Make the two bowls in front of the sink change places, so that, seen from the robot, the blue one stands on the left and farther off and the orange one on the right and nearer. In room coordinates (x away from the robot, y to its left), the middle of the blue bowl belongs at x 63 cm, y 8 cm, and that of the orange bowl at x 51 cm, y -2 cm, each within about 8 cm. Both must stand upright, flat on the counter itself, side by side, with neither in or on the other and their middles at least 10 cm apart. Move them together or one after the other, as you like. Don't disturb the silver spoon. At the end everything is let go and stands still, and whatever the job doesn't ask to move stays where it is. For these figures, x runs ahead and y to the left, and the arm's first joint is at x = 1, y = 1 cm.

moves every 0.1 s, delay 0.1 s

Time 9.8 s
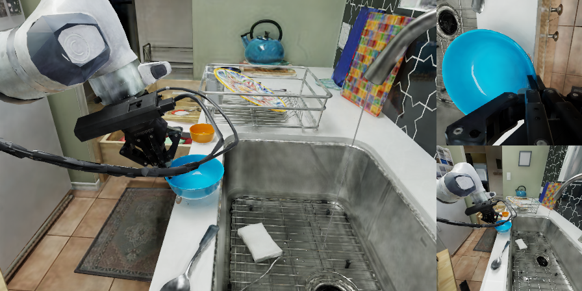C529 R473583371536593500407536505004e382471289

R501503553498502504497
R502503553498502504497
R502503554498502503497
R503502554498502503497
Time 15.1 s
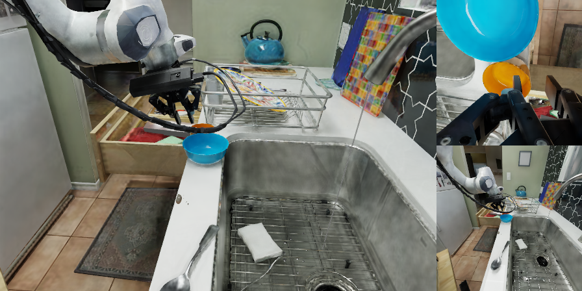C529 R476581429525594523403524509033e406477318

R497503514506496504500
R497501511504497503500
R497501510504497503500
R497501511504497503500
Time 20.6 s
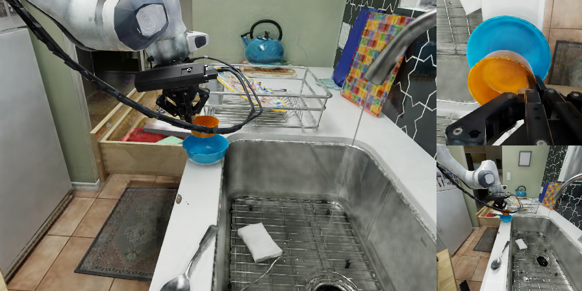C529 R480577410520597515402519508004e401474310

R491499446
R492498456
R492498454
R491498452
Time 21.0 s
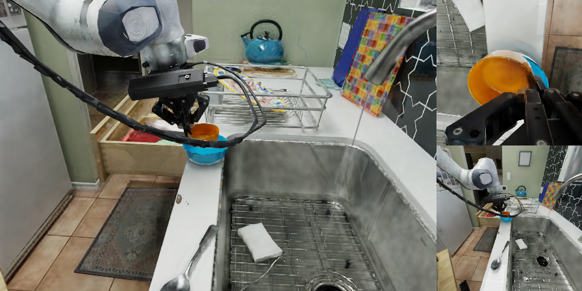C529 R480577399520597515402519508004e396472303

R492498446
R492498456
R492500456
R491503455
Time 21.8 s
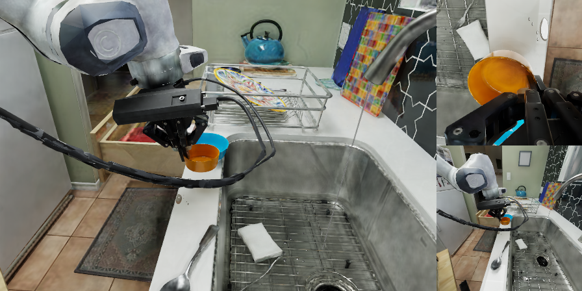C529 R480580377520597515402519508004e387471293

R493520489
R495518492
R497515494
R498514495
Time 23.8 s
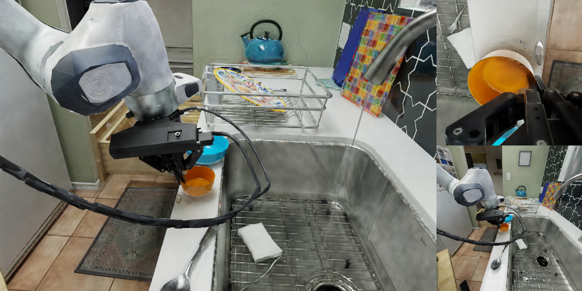C529 R478590374520597517402519506004e389471295

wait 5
R501503501
R502507501
R502509501
R503511501
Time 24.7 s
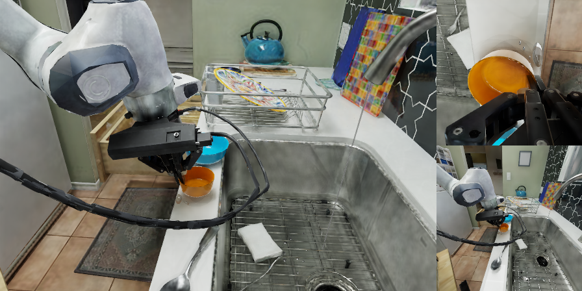C529 R478590373519597517402519506004e389471294

R503511502
R503510502
R503508503500500500528
R503506503500500500528
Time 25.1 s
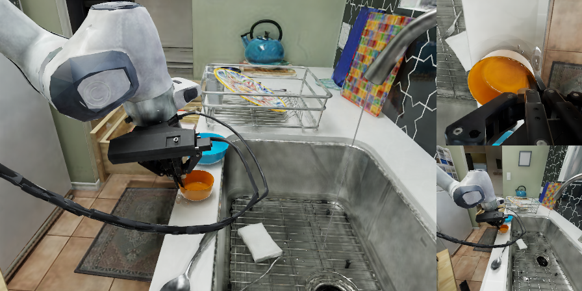C529 R478592373519597517402518506006e389471295

R503504503500500500526
R503503503500500500516
R502495501500500500507
R500487500
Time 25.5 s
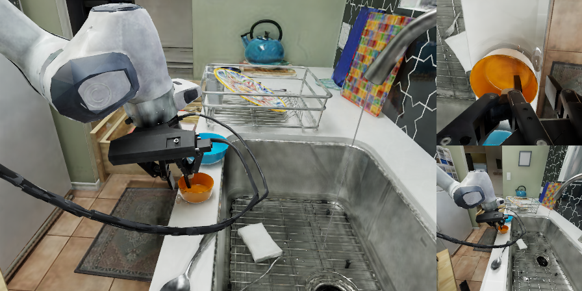C529 R478592373519597517402518506033e389471295

R498473499
R495461497
R494448502499500501523
R495440508499500501523
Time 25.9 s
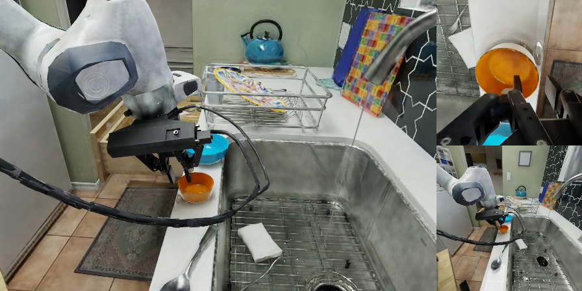C529 R478585373520597517402519506035e386471292

R496436515500500501540
R497436520500501501533
R497448519499501502535
R497459516499502502525
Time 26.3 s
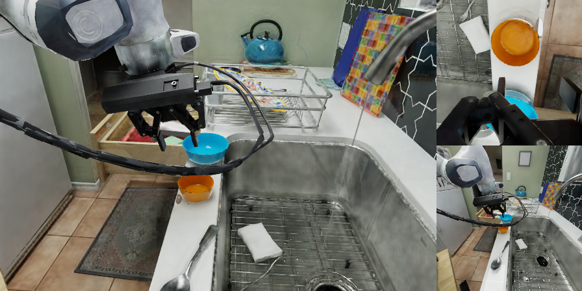C529 R478567378521596518402520505072e381471288

R497476510499502502516
R498488505499502502507
R497495502499502503500
R497498501498502503500
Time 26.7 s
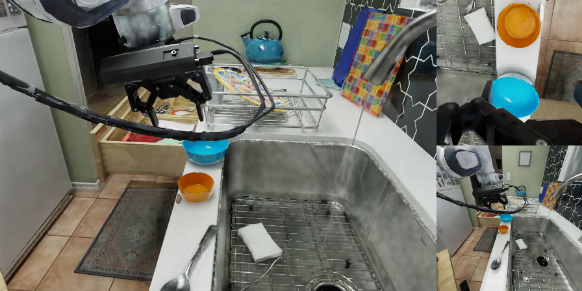C529 R478562380521596518402520505088e380471288

R497498501499502502500
R498497502499502502500
R499497502
R500498501
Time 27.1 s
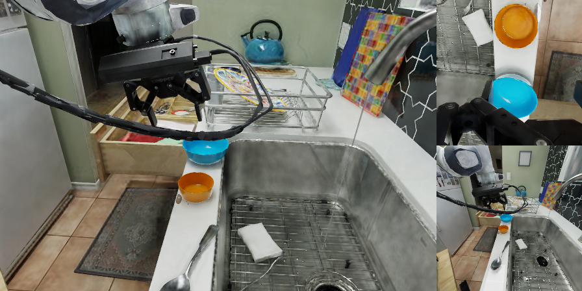C529 R477561380520596517402519506088e380471288

hold
R502501500
R502502499
R502501499
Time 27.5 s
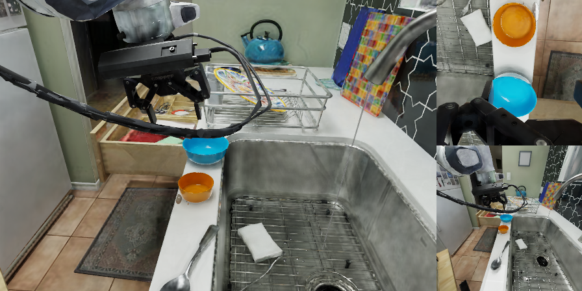C529 R477561381519597517402518507088e381471288

hold
hold
hold
hold
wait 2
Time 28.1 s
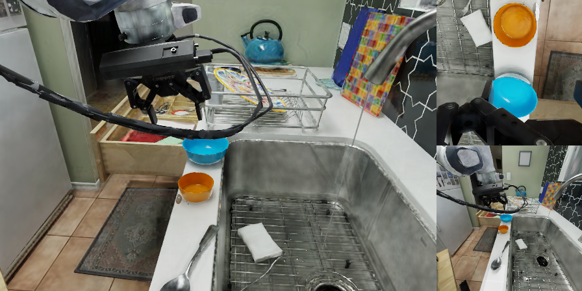C529 R477561381519597517402518506088e381471288

hold
hold
hold
hold
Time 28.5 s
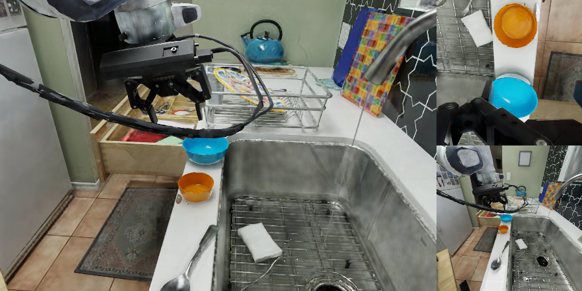C529 R477561381519597517402518506088e381471288

hold
hold
hold
hold
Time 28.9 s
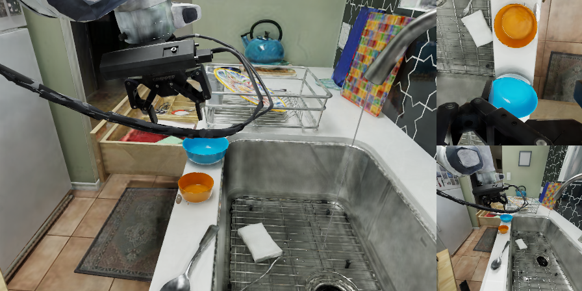C529 R477561381519597517402518506088e381471288

done
